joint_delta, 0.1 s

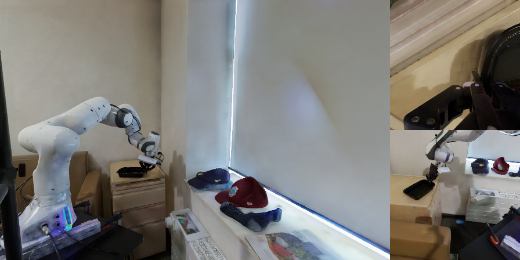R joints 4 62 10 -74 18 142 -31, 740 207 15, 8 35 -93, -40 87 29, 11. Camera -366 -812 543, 88 46 -13, 47 -88 1

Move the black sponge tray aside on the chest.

R500486497485500500505489
